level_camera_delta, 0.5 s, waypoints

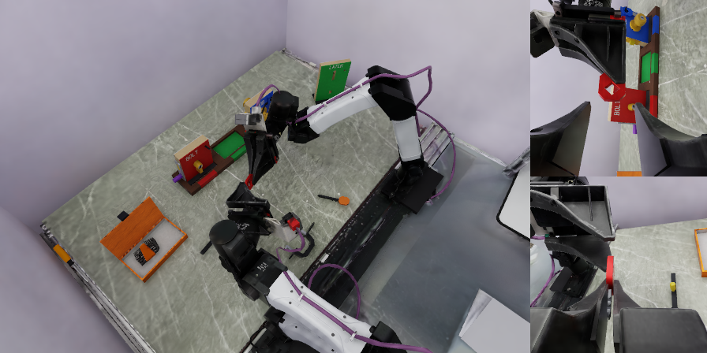R -28 711 453, -42 -7 -90, -87 32 38, 6. L -38 704 402, 27 13 95, 33 92 -22, 49. Camera 939, 0 84 54, 100 0 0

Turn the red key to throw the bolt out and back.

R514523502534509529494 L503516499478494456506
